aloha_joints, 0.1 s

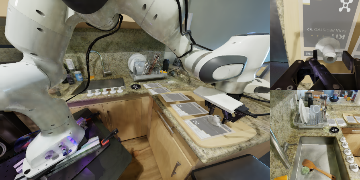R joints -42 38 -5 -91 9 140 -19, 520 -544 225, 18 -12 -98, 57 82 0, 51. Camera 41 -440 534, 66 60 -46, 66 -75 -2
[-0.738, 0.665, -0.094, -1.583, 0.162, 2.450, -0.338, 0.60]

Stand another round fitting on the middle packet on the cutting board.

[-0.734, 0.663, -0.098, -1.583, 0.157, 2.449, -0.332, 0.61]
